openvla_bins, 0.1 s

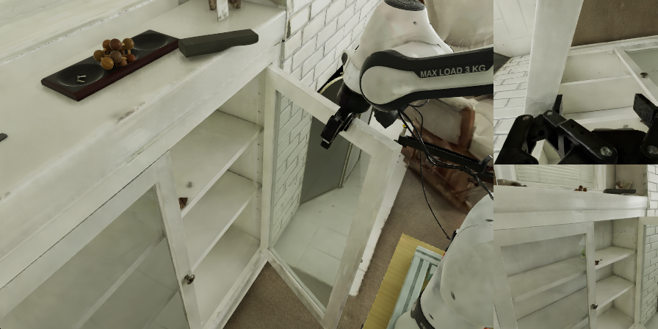R 211 -64 884, -17 62 76, -63 52 -57, 83. Camera 1088, 0 -74 -67

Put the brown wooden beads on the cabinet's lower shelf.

113 120 119 131 126 128 254
